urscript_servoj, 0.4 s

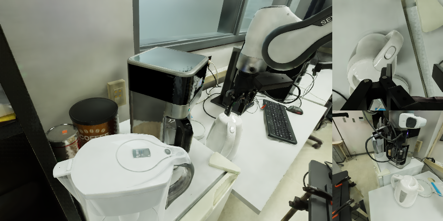R joints -20 6 11 -130 -2 137 22, 528 -83 302, 1 2 -100, 49 87 3, 61. Camera 430 525 650, 46 -70 -55, -80 -59 7
servoj([-0.3536, 0.1122, 0.1901, -2.2642, -0.0266, 2.3876, 0.3884])
rq_move(77)

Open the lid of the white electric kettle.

servoj([-0.4647, 0.2169, 0.1912, -2.1539, 0.1232, 2.3495, -0.1999])
rq_move(76)
